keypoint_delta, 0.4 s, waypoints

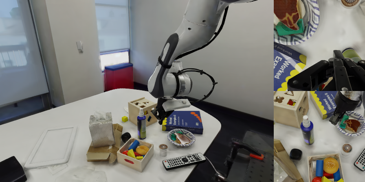R 115 482 779, -11 99 13, -92 -5 -39, 1. Camera 610, -1 36 93, 100 3 0

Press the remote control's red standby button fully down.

R488549368519503471525505479
